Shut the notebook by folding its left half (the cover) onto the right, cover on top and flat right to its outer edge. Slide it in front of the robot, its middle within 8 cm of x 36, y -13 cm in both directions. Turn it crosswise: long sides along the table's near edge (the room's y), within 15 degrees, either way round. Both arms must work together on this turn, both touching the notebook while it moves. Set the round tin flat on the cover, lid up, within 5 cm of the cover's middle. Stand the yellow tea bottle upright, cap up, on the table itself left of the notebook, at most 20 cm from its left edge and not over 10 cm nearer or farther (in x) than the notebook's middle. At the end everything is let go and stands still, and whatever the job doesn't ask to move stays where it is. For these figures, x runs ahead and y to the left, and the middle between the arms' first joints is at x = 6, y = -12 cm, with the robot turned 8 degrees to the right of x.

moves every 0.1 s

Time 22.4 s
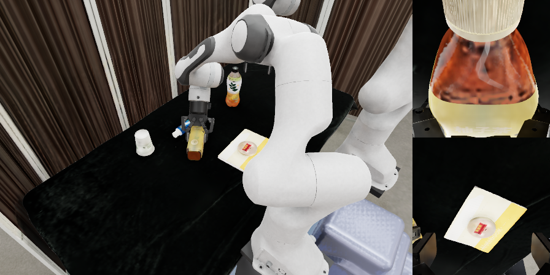C544 R551641486493590457599500484085e629533433 L490694440494576436600500491057e541569401

L501500501500500499460
L500500501500500500460
L500494501500500500460
L500488500500500500460
L500475500500500500460
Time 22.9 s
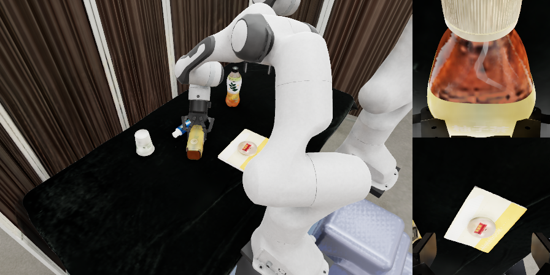C544 R551641486493590457599500484085e629533433 L490692441494577436600500491049e541568401

L500465499
L499465499
L500470498
L500484498
L500493498
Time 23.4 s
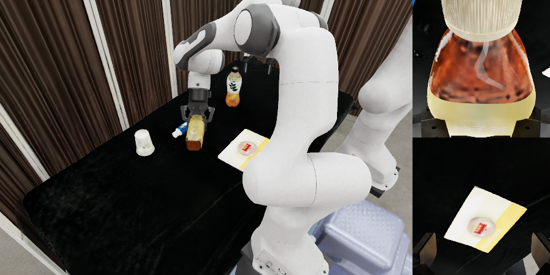C544 R551641486493590457599500484085e629533433 L490680441495577436600500491049e542562396

L499498499
L499498499
L499497500
L499497500
L500497500
L500498500
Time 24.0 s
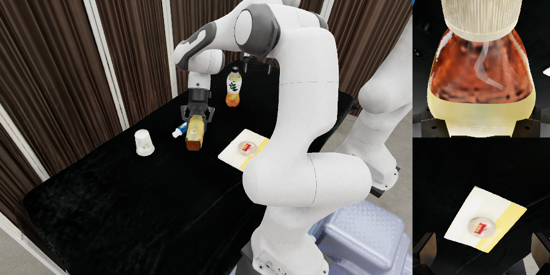C544 R551641486493590457599500484085e629533433 L490680441494577436600500491049e542562396

hold
hold
hold
L502498495504504495490
L504496491508508491490
L507493483514511486490
